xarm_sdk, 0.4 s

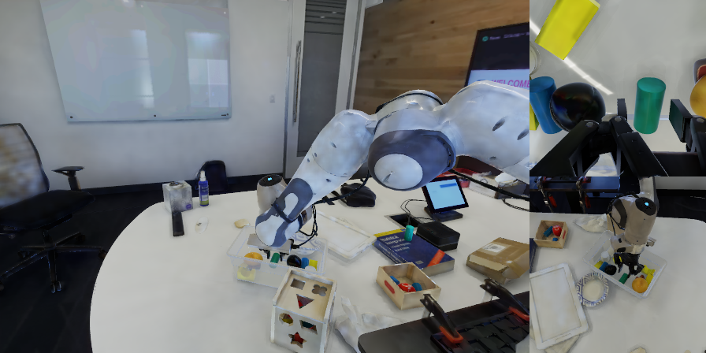R 629 315 53, 20 -16 -97, 55 83 -2, 44. Camera -149 614 669, 89 -29 -34, -30 -95 2
arm.set_servo_cartesian([629.5, 314.7, 53.5, -178.6, 15.0, 146.7])
arm.set_gripper_position(422)

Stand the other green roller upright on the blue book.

arm.set_servo_cartesian([637.0, 316.1, 30.8, -179.8, 15.2, 146.5])
arm.set_gripper_position(420)
